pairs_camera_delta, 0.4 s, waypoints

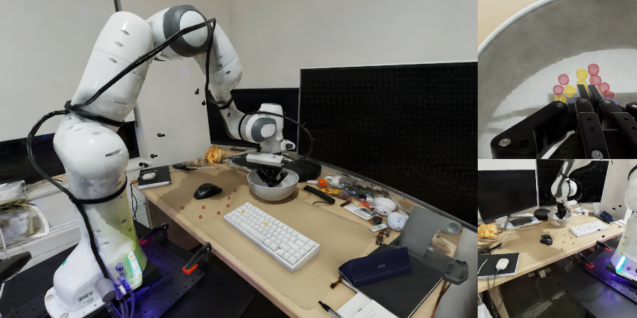R 135 125 999, 4 94 34, -86 -14 49, 8. Camera 503, -4 -94 -34

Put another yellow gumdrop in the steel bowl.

position x=+0 y=-2 z=+0 rotation rx=+0.0 ry=+0.0 rz=+0.0 grip=-4
